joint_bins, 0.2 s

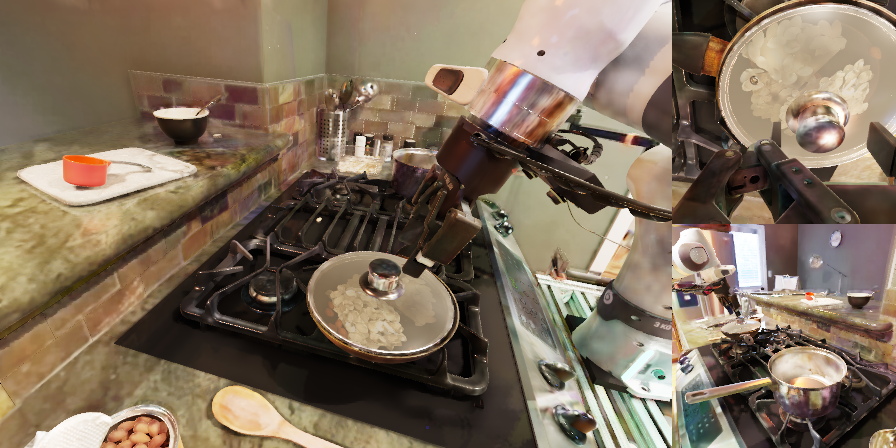R joints 18 -26 15 -151 -6 145 24, 411 232 169, 35 3 -94, -19 98 -4, 66. Camera 410 584 387, 24 -85 -48, -95 -30 6

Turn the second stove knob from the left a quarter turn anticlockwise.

133 120 125 127 136 106 126 177
